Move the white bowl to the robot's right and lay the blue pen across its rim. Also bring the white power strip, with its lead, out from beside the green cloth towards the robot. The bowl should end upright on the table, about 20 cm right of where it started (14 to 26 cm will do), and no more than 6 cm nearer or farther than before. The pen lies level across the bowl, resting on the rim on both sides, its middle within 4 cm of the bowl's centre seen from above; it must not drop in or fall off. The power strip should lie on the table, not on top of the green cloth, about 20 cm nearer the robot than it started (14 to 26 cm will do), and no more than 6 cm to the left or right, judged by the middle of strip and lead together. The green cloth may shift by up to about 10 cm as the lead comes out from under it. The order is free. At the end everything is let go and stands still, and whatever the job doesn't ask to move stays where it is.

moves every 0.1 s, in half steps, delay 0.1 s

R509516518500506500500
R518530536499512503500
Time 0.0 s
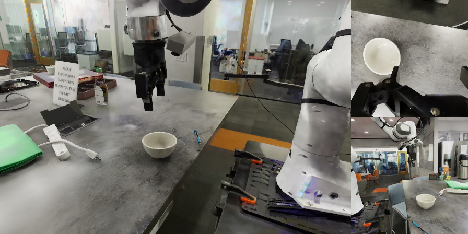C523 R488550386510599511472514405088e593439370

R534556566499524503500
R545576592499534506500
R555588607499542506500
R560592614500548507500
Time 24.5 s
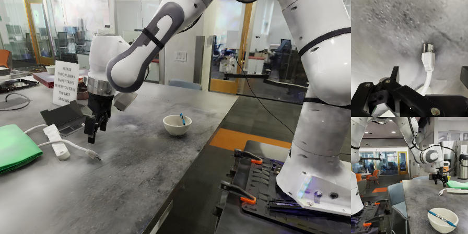C523 R434593414481598502490500401088e544466402

R491512501
R494508502
hold
hold
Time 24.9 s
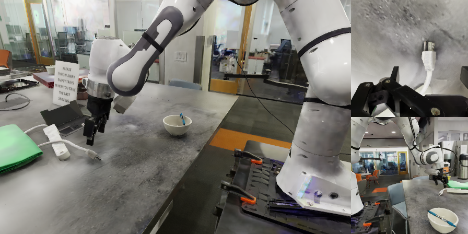C523 R432594414479598502491500400088e543467402

R500496500
R503496501
R504498500
R504498500
R504498500
R504498500
R504498500
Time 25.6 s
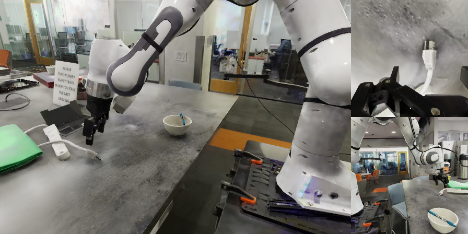C523 R432594414479598502491500400088e543467402

R504498500
R504498500
R504498500
R504498500
R504498500
R504498500
R504498500
R500514496502500499494
R496532491502502499494
R491552489502502499487
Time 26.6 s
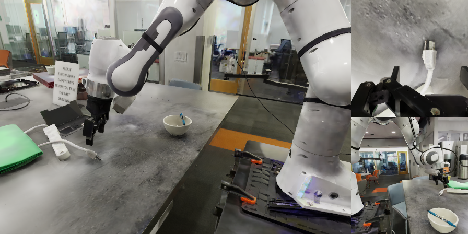C523 R432595414479598502490500401082e542468402

R481570489500504500492
R476578492500502500487
R467578497499502503494
R465566501499500503492
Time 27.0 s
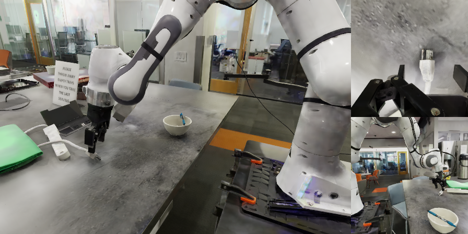C523 R433602412481598502489500401070e540470402

R466554506
R468536506
R471524507
R474516505502500503460
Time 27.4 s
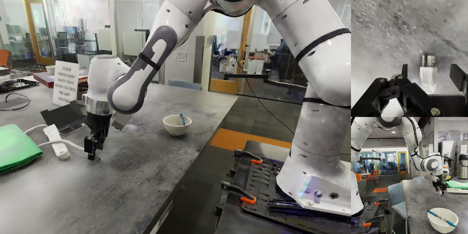C523 R432608412481598501489499401065e537475403

R476514504502500503460
R479514504502500503460
R482514502502500503460
R487512501501500502460
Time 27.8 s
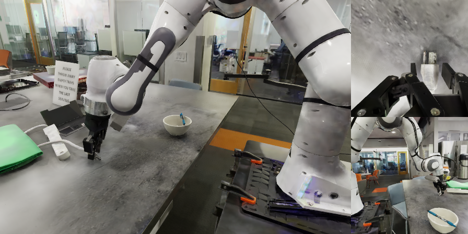C523 R430609412480598502489500401033e536476403

R494508502500500500467
R497504502500500500474
R501504502500500500474
R501504502500500500474
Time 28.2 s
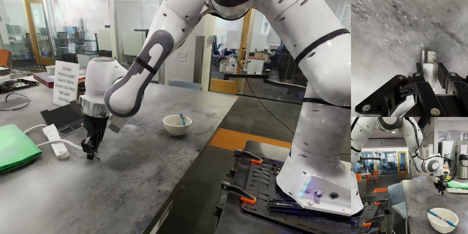C523 R428609412479598503489500401027e535476402

R503504501
R503504501
R503504501
R503504501
R507484500
R512464497
R539460487
R567456475
R596456464
R620458458
R634458456502506499490
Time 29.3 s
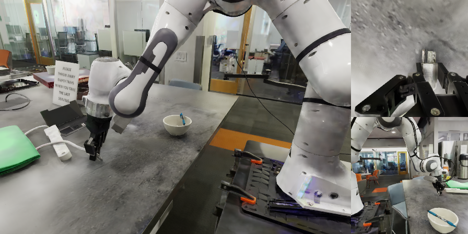C523 R433609409479598502488499401027e537473401

R639460457502514499490
R639460457502524499490
R636462457502532499490
R635462455502528499490
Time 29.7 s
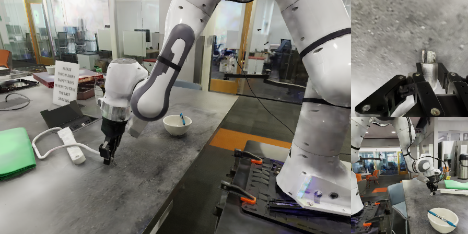C523 R450608402480598503480499402027e543465396

R637460454502524499490
R632468457502516499490
R627474461503510501490
R605484470
